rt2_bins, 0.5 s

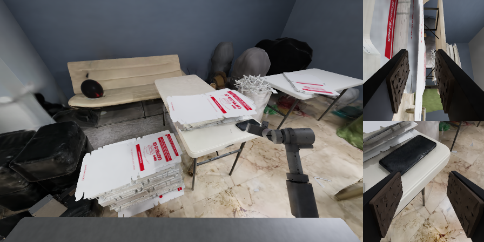R 590 -439 107, 72 -37 -59, -46 -89 0, 44. L 393 643 -189, 87 -49 -5, 3 -6 100, 25. Base. Camera 80 0 595, 77 0 -63, 0 -100 0

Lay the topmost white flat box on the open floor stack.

0 128 128 129 128 128 128 112 127 124 125 129 128 128 255 128 128 127
